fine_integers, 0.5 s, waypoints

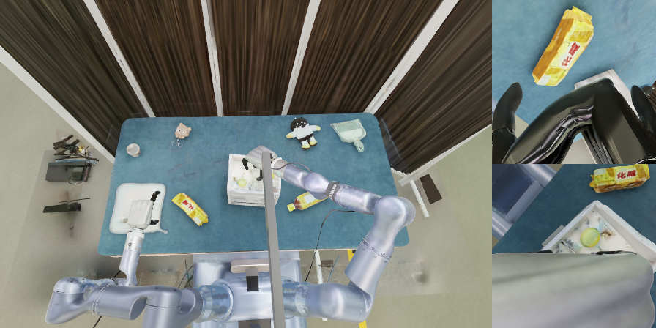R 428 -17 297, -34 30 -89, 75 66 -6, 51, tips -11 94 122, -25 135 141, -26 84 88, -42 83 81, -55 84 64. L 331 366 179, 32 -52 -79, 90 -10 43, 104, tips 31 70 134, 44 161 135, 36 81 79, 48 81 65, 66 80 60. Camera 60 36 1229, 40 -3 -92, -2 -100 2
42759,-1663,29667,-11336,-24401,-1831,5073,-1077,9387,12210,-2510,13511,14139,-2620,8408,8821,-4176,8266,8099,-5482,8434,6365,33113,36622,17867,19429,15518,-1046,10400,3103,7043,13391,4423,16115,13482,3640,8085,7867,4800,8137,6506,6618,7979,5969

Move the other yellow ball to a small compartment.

42356,2271,23115,-11343,-24133,-1947,5653,-1060,9432,12157,-2511,13433,14133,-2620,8408,8821,-4176,8266,8099,-5482,8434,6364,33113,36622,17867,19430,15518,-1046,10400,3103,7042,13391,4423,16115,13482,3640,8085,7866,4802,8136,6509,6617,7979,5967
